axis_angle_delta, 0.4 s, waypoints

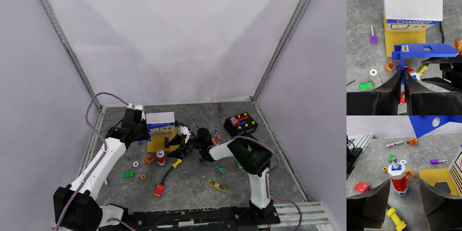R 306 81 126, -1 100 0, 100 1 -7, 60. L 348 186 218, 68 -19 -71, -2 -97 23, 6. Camera -123 67 893, 65 -2 -76, -5 -100 -2

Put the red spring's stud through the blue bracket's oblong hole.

right position: -0.4 -6.2 1.8; rotation: -0.20 0.96 -0.20 19.2; gripper: 5.3
left gripper: 0.0
